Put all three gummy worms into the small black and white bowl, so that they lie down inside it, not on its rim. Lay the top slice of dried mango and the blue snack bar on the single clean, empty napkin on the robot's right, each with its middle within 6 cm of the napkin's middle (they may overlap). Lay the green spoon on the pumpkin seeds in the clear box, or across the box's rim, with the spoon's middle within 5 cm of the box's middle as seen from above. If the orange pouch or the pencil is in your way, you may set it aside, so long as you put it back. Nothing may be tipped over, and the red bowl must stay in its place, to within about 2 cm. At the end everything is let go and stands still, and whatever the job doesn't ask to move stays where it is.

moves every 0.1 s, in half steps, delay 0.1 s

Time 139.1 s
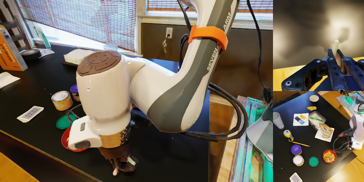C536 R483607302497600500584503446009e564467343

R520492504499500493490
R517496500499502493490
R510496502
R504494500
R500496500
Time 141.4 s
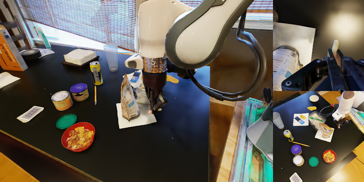C536 R518592350502600497524497403009e597447325

R588492662509568506490
R587494660507568505490
R586496657505570504490
R584496656503570503490
R582498655503572503490
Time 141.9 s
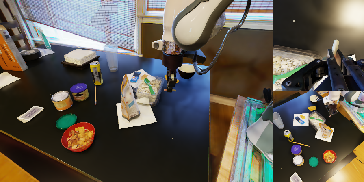C536 R538591381501600499480499402009e602446324

R583500658503572503490
R580502661504570501490
R574506665504570501490
R573510669502570501490
R572514671499570502490
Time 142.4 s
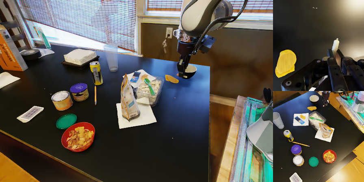C536 R558589409501600501438501421009e604447334

R573518673499570502490
R578528673497570501491
R580538672497570501491
R573564658496564500491
R566586647496558499491
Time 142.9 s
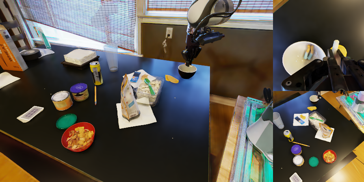C536 R576590438499600502410500456009e609451352

R541608607494540498491e502572641
R520622575496526499491e493574626
R499610547499512497491
R488592530501506496491
R489562523
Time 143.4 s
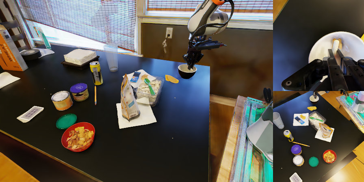C536 R582606448498600499404498472009e611459369

R493538523
R499522523504500495491
R502518522504500495491
R503518520504500495514
R500518515501500496514
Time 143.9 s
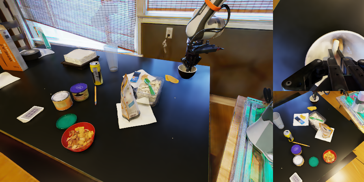C536 R581609450499600500404499473009e610462373

R499516508501500498514
R498510506500500500506
R499504502
hold
R501496498
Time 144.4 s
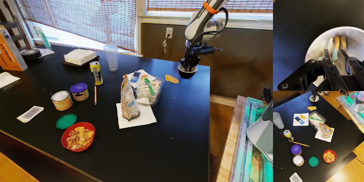C536 R581611451500600500404500473023e609463375

R501496498
R501496498
R501496498
R501496498
R501496498
R501496498
R501496498
R501496498
R501496498
R501496496
R501498496
R501498496
R502500494
R502500494
R502500494
R502500494
R502500494
R501500496
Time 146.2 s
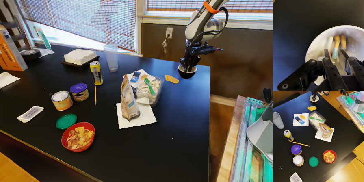C536 R581611452500600500404500473023e609463374

hold
hold
hold
R498478499
R498456499
R500408494500500500540
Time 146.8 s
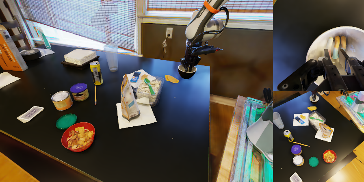C536 R581609452500600500404500473023e609461371

R503368488500500500540
R508342462500500500540
R514330437500500500540
R517352420499500502540
R519376415499500502534
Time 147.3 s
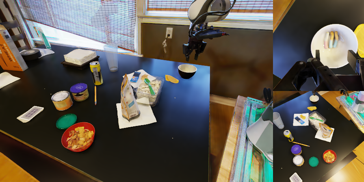C536 R583584447502600500404501473063e610452355

R514414426501500503525
R510442442501500503516
R503470465500500504507
R497488481
R493498495
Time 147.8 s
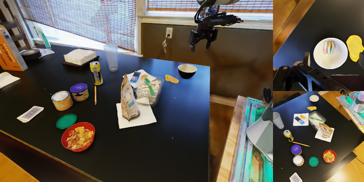C536 R586571437503600501404503473088e610446337

R491500501
R490500504
R489498506
R491498507
R493498508
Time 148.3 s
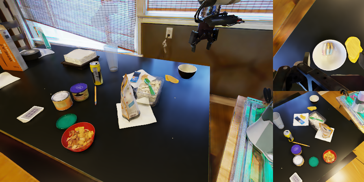C536 R586572436501600500404501473088e610446336

R495498507
R497498507
R497498507
R498500506
R499500504
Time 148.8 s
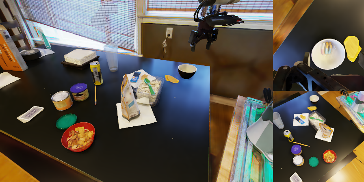C536 R585571437500600501404500473088e610446336

hold
hold
hold
hold
hold
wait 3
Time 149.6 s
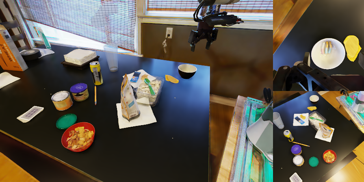C536 R585571437500600500404500473088e610446337

hold
hold
hold
hold
hold
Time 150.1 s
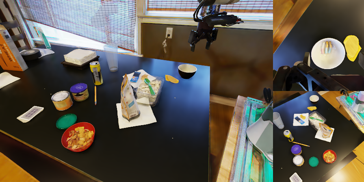C536 R585571437500600500404500473088e610446337

hold
hold
hold
hold
hold
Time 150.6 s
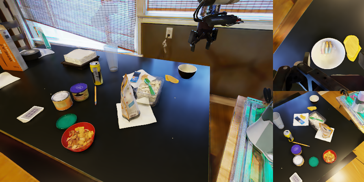C536 R585571437500600500404500473088e610446337

done
